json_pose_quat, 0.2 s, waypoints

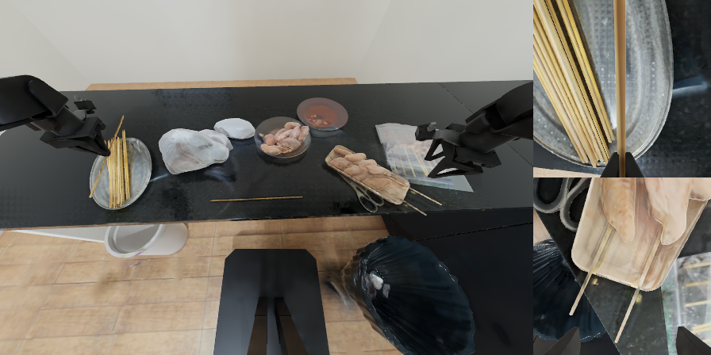R 438 -407 156, 1 -1 -100, 94 -33 1, 55. L 497 496 139, -2 0 -100, 22 -98 -1, 3. Base. Camera 218 25 478, 50 0 -87, 0 -100 0
{"right": {"position": [0.438, -0.407, 0.156], "rotation": [0.008, 0.817, 0.577, 0.001], "gripper": 0.055}, "left": {"position": [0.497, 0.496, 0.139], "rotation": [0.002, -0.994, -0.110, 0.011], "gripper": 0.003}, "base": [0.000, 0.000, 0.000]}

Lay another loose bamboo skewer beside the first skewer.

{"left": {"position": [0.492, 0.471, 0.141], "rotation": [-0.002, -0.998, -0.065, 0.011], "gripper": 0.000}}
